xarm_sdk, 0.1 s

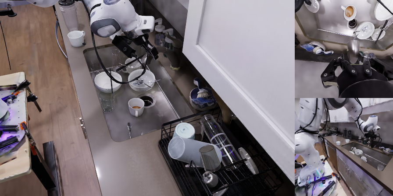R 762 -113 177, 48 10 -87, -23 97 -1, 62. Camera 404 -938 805, 26 65 -72, 93 -38 0
arm.set_servo_cartesian([761.8, -113.3, 176.5, -179.0, 29.4, -166.4])
arm.set_gripper_position(602)

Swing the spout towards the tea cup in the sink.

arm.set_servo_cartesian([775.3, -120.1, 172.4, -180.1, 29.8, -166.0])
arm.set_gripper_position(596)
